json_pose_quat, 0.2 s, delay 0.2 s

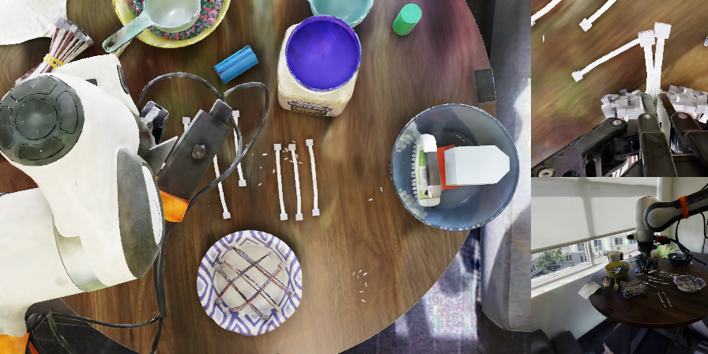R 677 116 99, 0 0 -100, -86 51 0, 8. Camera 614 -64 852, 5 3 -100, 0 -100 -3
{"arm": {"position": [0.677, 0.116, 0.099], "rotation": [0.000, -0.497, 0.868, -0.003], "gripper": 0.008}}

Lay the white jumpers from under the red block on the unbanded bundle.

{"arm": {"position": [0.716, 0.163, 0.087], "rotation": [0.002, -0.504, 0.863, 0.001], "gripper": 0.000}}
